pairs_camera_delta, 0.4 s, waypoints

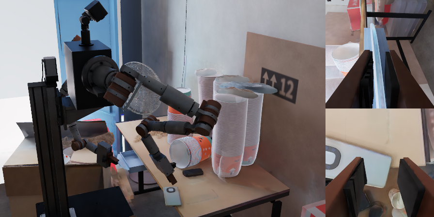R 44 335 1635, 49 84 24, 31 9 -95, 30. L -282 321 2112, 78 35 -52, -13 90 41, 9. Camera 992, 0 -94 -34

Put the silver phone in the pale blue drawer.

R: position x=-38 y=+19 z=-20 rotation rx=-9.4 ry=-8.0 rz=-17.6 grip=-1 | L: position x=+0 y=+0 z=+0 rotation rx=-0.1 ry=+0.0 rz=+0.0 grip=-5
